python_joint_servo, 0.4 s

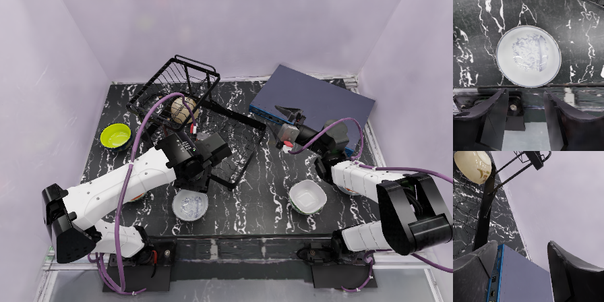R joints 15 82 31 54 -42 -51, 366 -109 228, 54 84 4, 47 -35 81, 56. L joints -55 80 75 -78 -21 -44, 159 140 177, 36 12 -93, -13 -98 -17, 40. Camera -126 25 850, 51 2 -86, 0 -100 -2
right.servo_j([0.258, 1.427, 0.545, 0.942, -0.731, -0.889])
right.gripper.move(0.056)
left.servo_j([-0.967, 1.394, 1.302, -1.361, -0.366, -0.772])
left.gripper.move(0.040)

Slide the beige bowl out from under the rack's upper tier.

right.gripper.move(0.055)
left.servo_j([-0.756, 1.310, 1.472, -1.421, -0.414, -0.900])
